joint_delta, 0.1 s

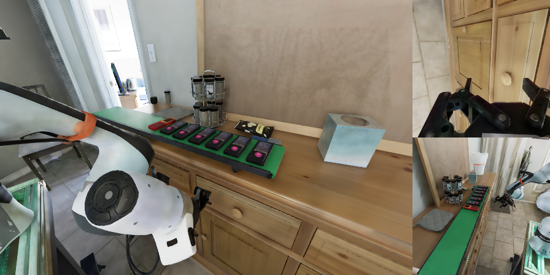R joints -101 49 48 -133 -5 177 15, 445 -361 -107, 55 15 -82, 80 20 57, 88. Camera 250 -611 335, 59 66 -47, 73 -68 -4

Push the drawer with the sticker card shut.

R502504499504498501499499
